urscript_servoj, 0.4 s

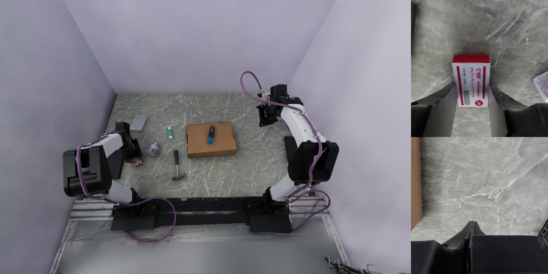R joints -1 95 81 -50 -6 -12, 371 -301 161, 45 11 -89, 22 -98 -1, 0. L joints 10 89 44 -33 -4 -14, 245 350 17, 20 9 -98, 42 -91 0, 37. Camera -124 5 855, 52 -3 -86, -2 -100 2
servoj([-0.0151, 1.6509, 1.4210, -0.8789, -0.1107, -0.2081]) # right
rq_move(255) # right
servoj([0.1786, 1.5454, 0.7696, -0.5843, -0.0660, -0.2464]) # left
rq_move(151) # left

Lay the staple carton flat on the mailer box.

servoj([0.1365, 1.4202, 1.0722, -1.0084, -0.0704, -0.2754]) # left
rq_move(168) # left
